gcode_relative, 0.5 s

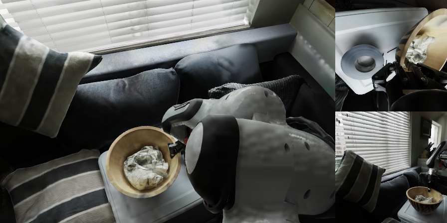R 451 -126 286, -1 42 -91, 9 91 41, 25. Camera 137 4 1179, 51 -16 -85, -31 -95 0

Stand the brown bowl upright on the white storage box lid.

G91 G1 X0.2 Y-0.3 Z0.2 A-0.1 B-0.1 C0.0 S58.2
